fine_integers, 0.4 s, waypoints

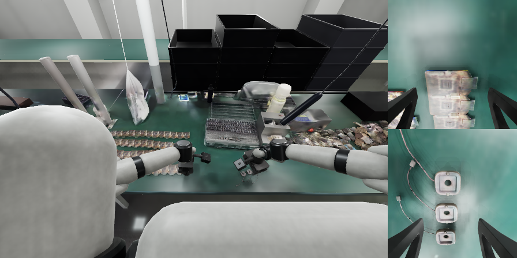R 429 -220 33, 1 1 -100, 94 34 1, 57. L 436 97 34, 0 0 -100, -100 4 0, 76. Base. Camera 66 61 694, 69 0 -72, 0 -100 0
42874,-21984,3295,18082,25639,205,5661,43608,9689,3439,-21776,22641,-22,7560,0,0,0

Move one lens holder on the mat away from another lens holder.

42764,-22031,3071,17821,25763,223,4955,43608,9677,3386,-21729,22650,-36,7571,0,0,7
